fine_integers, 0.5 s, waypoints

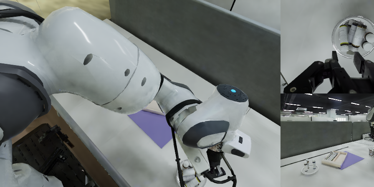R 452 -367 174, -15 -18 -97, 46 86 -23, 30. Camera 171 -336 833, 43 43 -79, 71 -71 0
45221,-36731,17373,-7487,-29274,3282,2970

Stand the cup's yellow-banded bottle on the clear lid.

45919,-37317,6964,-6901,-29408,3117,3004
